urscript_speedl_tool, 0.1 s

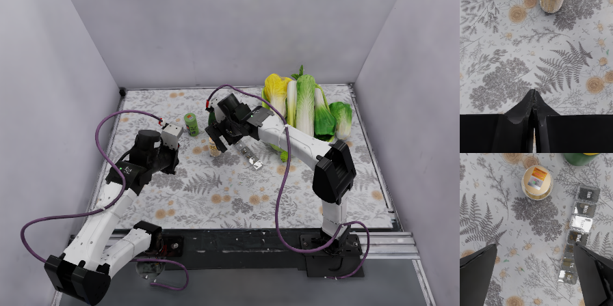R -38 775 533, -46 78 43, 68 1 73, 79. L -201 749 435, 31 66 69, 91 0 -42, 0. Camera 943, -3 85 52, 100 3 0

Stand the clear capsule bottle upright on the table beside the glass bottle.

speedl(in_tool([-0.004, 0.000, 0.001, 0.00, 0.00, 0.00]), a=5) # right
rq_move(36) # right
speedl(in_tool([0.000, 0.000, 0.000, 0.00, 0.00, 0.00]), a=5) # left
rq_move(255) # left
